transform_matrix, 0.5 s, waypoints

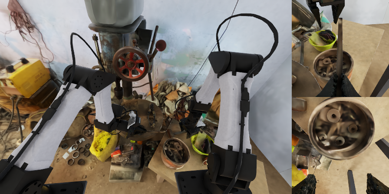R 285 -319 310, -2 1 -100, -96 -29 2, 53. L 276 -61 375, -13 -95 -30, -99 14 -1, 7. Camera -63 -8 915, 75 -11 -65, -9 -99 6
right matrix: 0.294 -0.956 -0.022 0.285 -0.956 -0.294 0.006 -0.319 -0.012 0.020 -1.000 0.310; gripper: 0.053
left matrix: -0.050 -0.990 -0.130 0.276 -0.294 0.139 -0.946 -0.061 0.955 -0.009 -0.298 0.375; gripper: 0.007

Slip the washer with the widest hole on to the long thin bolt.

right matrix: 0.545 -0.838 -0.017 0.299 -0.839 -0.545 0.002 -0.331 -0.011 0.013 -1.000 0.219; gripper: 0.054
left matrix: -0.056 -0.967 -0.249 0.272 -0.236 0.255 -0.938 -0.042 0.970 0.006 -0.243 0.395; gripper: 0.000
